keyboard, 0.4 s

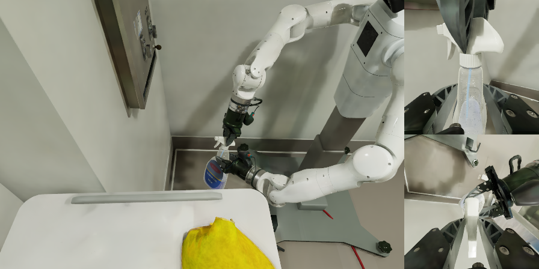R 94 865 672, -24 93 -30, 23 -24 -94, 19. L 83 945 653, -66 26 71, 75 35 56, 40. Camera 651, 0 77 64, 100 0 0

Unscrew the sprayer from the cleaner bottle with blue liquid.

R> d4 r3 s4 i11 q43 j13 x19 L> x40
